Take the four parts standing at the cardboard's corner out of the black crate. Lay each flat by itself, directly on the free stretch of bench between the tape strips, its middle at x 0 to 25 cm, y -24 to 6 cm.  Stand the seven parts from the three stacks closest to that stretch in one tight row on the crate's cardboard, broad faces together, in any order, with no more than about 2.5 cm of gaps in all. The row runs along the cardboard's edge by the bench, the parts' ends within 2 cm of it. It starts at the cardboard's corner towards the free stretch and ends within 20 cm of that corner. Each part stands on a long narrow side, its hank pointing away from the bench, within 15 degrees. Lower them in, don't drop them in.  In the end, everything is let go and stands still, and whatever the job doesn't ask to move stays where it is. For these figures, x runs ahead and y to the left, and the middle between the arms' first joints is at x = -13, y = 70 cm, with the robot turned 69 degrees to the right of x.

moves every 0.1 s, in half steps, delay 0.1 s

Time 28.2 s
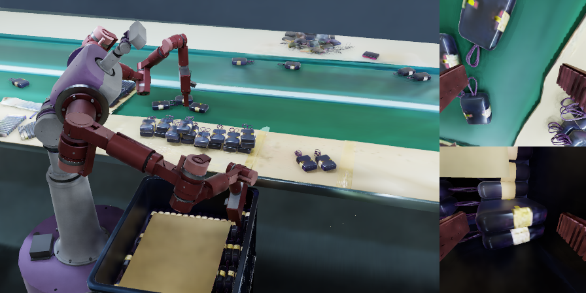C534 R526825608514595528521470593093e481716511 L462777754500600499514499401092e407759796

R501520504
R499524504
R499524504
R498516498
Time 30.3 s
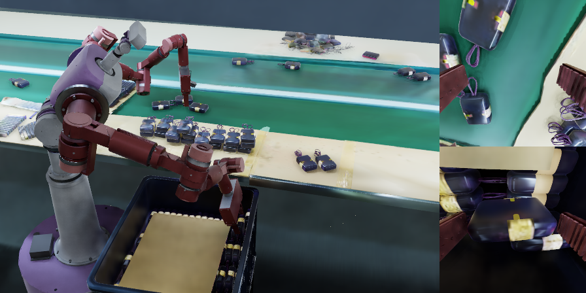C534 R524829600529596504519490598093e485713519 L462777754500600499514499401092e407759796

R500508502484500471500
R498514502479500465500
R497510504482498471500
R497506506487500478500
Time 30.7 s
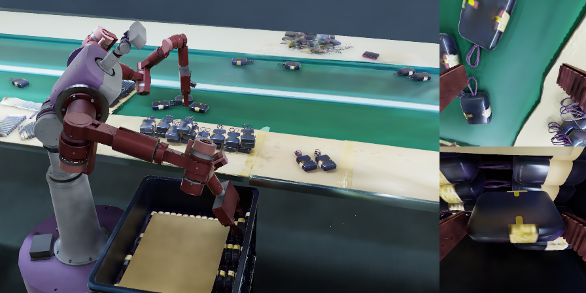C534 R525831600549587492519498598093e487715528 L462777754500600499514499401092e407759796

R499504504494500487460
R498504502498498498460
R500500502500500500460
R500498500500500500460
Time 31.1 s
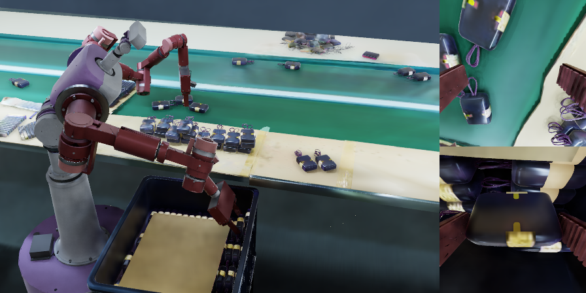C534 R524831600556582489518501598087e487718533 L462777754500600499514499401092e407759796

R500498500500500500460
hold
R502486502
R504474503
R504432501
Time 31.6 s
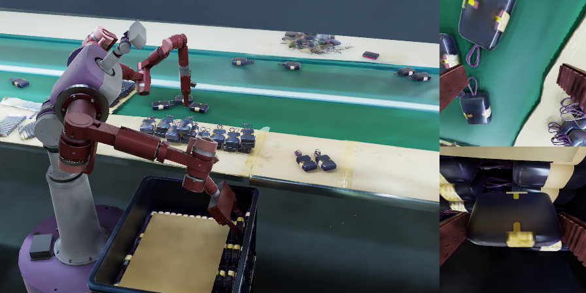C534 R524830600555582488518501598087e488716533 L462777754500600499514499401092e407759796

R502396500
R504378503502502498490
R504372501505504497490
R508372503515516494490e494416475
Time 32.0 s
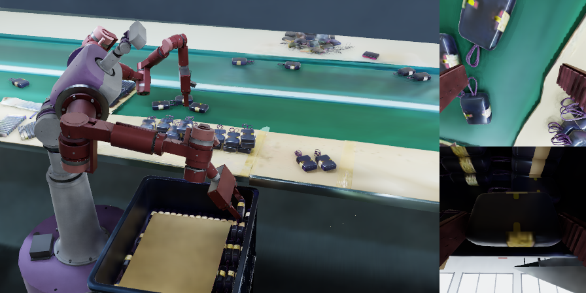C534 R524808600556582489519500598087e488703528 L462777754500600499514499401092e407759796

R510372503524526491490e490424474
R522378517536540487490
R534386529549552483490
R546426543559556485490
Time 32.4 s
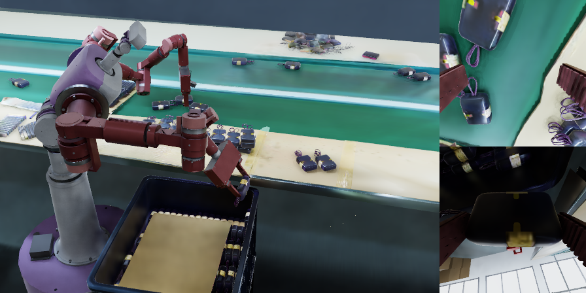C534 R527781603559580493543476587087e487691523 L462777754500600499514499401092e407759796

R557464555565558485490
R562486558567558488490e508540517
R564500560568556490490e507548521
R564502562572554494490
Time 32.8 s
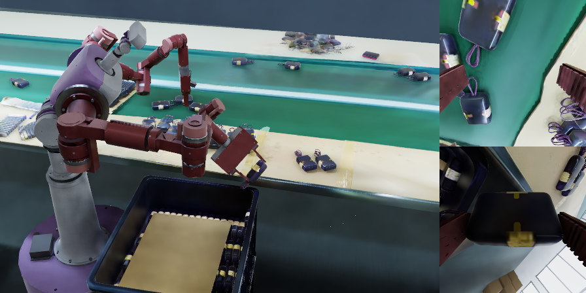C534 R541773614567574502568437537087e487697524 L462777754500600499514499401092e407759796

R562502562573554497490
R562502560575552499490
R562504560577550501490
R562514558578548506490
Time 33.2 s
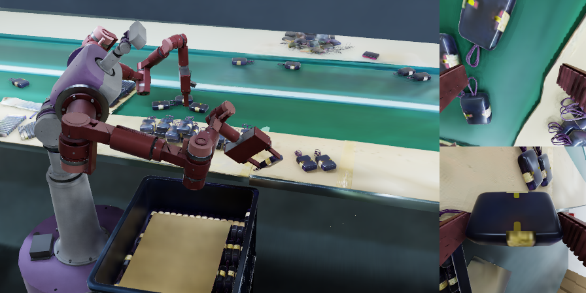C534 R555773628572568514568434467087e487711528 L462777754500600499514499401092e407759796

R562524560579546510490e492568529
R557530553575542513490e490564529
R549532550569538512490
R533532533553528512490
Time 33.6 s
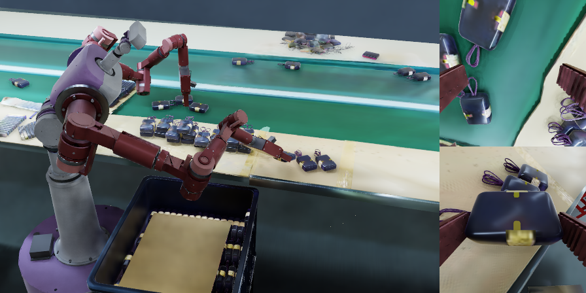C534 R568777640575561527550475417087e485726533 L462777754500600499514499401092e407759796

R519528521539518510490
R509522509521512505490
R504516503508504501490
R500510502
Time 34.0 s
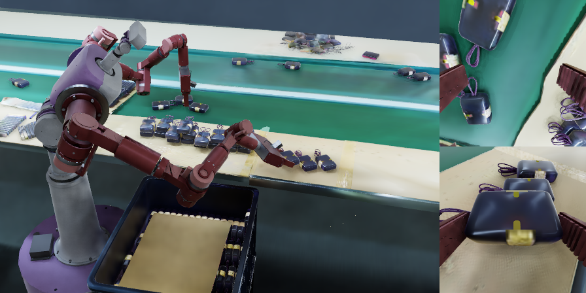C534 R572783644575558531539499408087e482735536 L462777754500600499514499401092e407759796

R500506500
hold
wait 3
R498506500
R496512501
